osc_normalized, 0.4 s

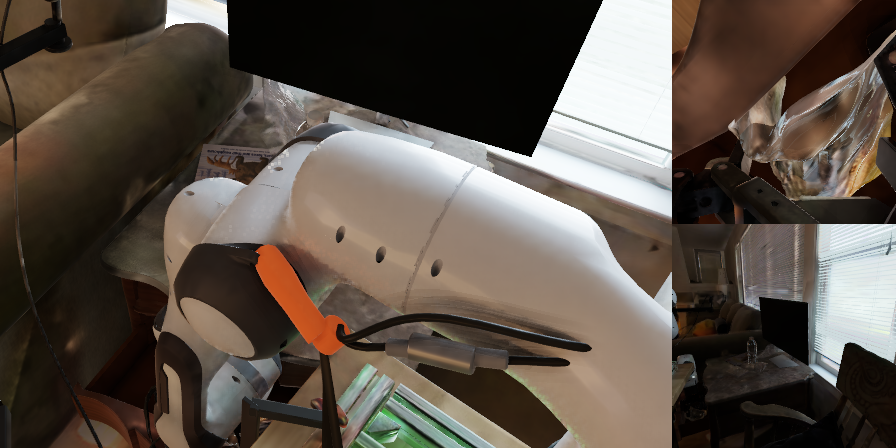R 408 -69 -188, -32 -12 -94, 81 -55 -21, 85. Camera 118 309 875, 32 -60 -73, -82 -56 10

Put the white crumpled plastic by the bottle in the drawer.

[0.077, 0.063, 0.335, 0.017, -0.015, 0.050, -1.00]
